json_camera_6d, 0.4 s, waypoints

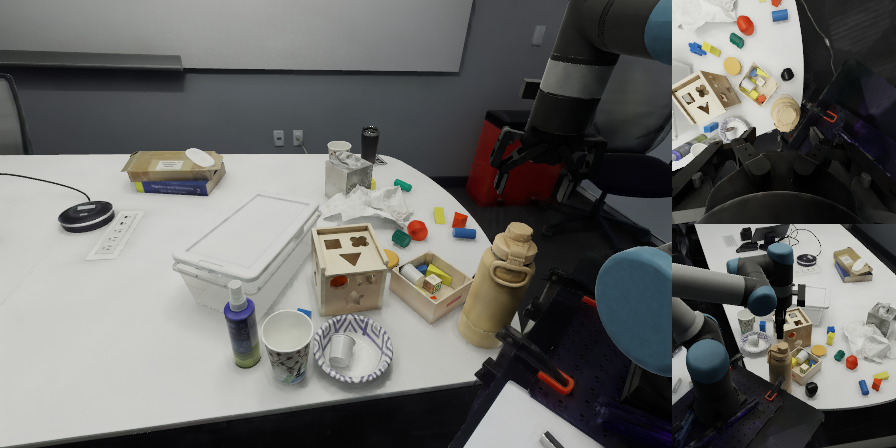R 312 -50 558, -3 83 55, 97 17 -19, 85. Camera 590, 4 -83 -56
{"arm": {"position": [0.312, -0.050, 0.558], "rotation": [0.253, -0.528, 0.811, 0.967, 0.166, -0.194], "gripper": 0.085}}

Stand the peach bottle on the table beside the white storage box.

{"arm": {"position": [0.317, -0.017, 0.579], "rotation": [0.369, -0.504, 0.781, 0.929, 0.230, -0.290], "gripper": 0.085}}
